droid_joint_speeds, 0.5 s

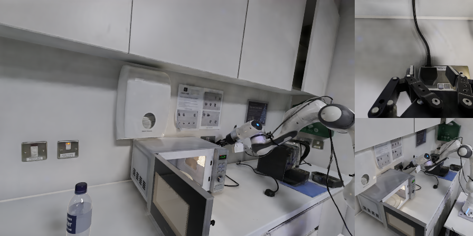R joints -30 22 31 -106 -80 175 69, 769 70 191, 80 3 -59, -4 100 -1, 64. Camera -119 960 484, 86 -51 -10, -50 -86 10

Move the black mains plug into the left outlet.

[0.00, 0.22, 0.08, 0.23, 0.30, -0.10, -0.39, 0.26]
